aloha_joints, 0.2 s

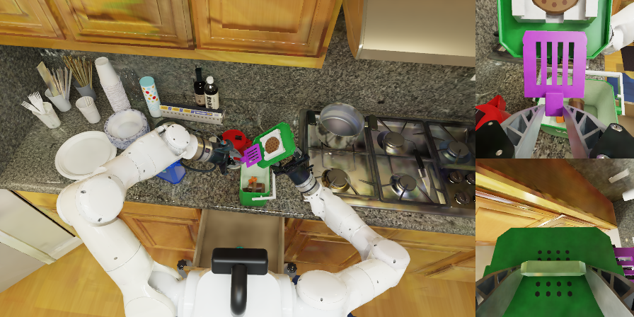R joints -39 -30 11 -87 163 48 57, 504 -123 278, 41 66 63, -5 70 -71, 64. L joints -56 -63 68 -96 -106 -4 -40, 488 0 211, 23 -74 -63, -97 -19 -14, 19. Camera -104 6 1113, 55 1 -83, 3 -100 1
[-0.986, -1.091, 1.192, -1.675, -1.845, -0.064, -0.700, 0.25, -0.686, -0.530, 0.198, -1.513, 2.843, 0.835, 0.996, 0.82]

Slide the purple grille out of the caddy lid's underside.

[-1.016, -1.064, 1.214, -1.684, -1.829, -0.063, -0.724, 0.00, -0.686, -0.530, 0.198, -1.513, 2.843, 0.835, 0.996, 0.29]
